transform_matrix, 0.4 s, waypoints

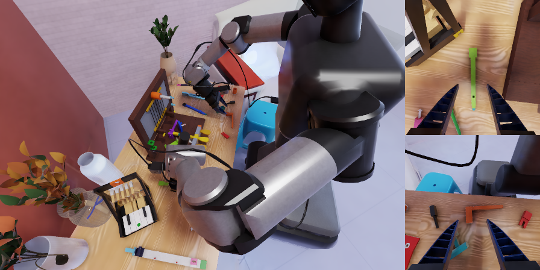R 251 -240 59, -68 -5 -73, -8 100 1, 59. L 399 242 59, 25 3 -97, 10 -99 0, 59. Camera 220 458 796, 13 -55 -83, -97 -22 -1
right matrix: -0.728 -0.081 -0.681 0.251 -0.063 0.997 -0.051 -0.240 0.683 0.006 -0.731 0.059; gripper: 0.059
left matrix: 0.964 0.100 0.246 0.399 0.097 -0.995 0.025 0.242 0.247 -0.001 -0.969 0.059; gripper: 0.059

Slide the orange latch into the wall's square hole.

right matrix: -0.705 -0.126 -0.698 0.250 -0.072 0.992 -0.105 -0.249 0.706 -0.024 -0.708 0.046; gripper: 0.060
left matrix: 0.964 0.099 0.246 0.399 0.096 -0.995 0.025 0.242 0.248 -0.001 -0.969 0.059; gripper: 0.060
